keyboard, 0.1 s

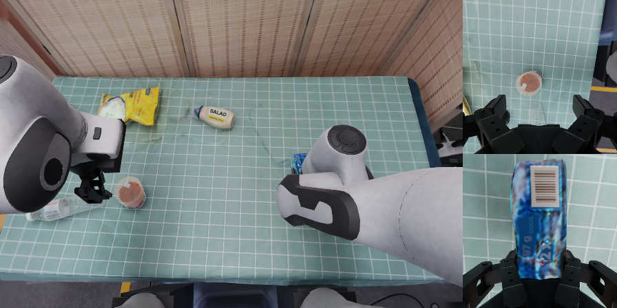R 200 776 217, 0 100 0, -100 0 -5, 48. L -276 554 185, -1 100 -2, 3 -2 -100, 85. Camera 850, -2 92 39, 100 2 0

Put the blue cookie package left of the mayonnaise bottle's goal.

R> f6 x1
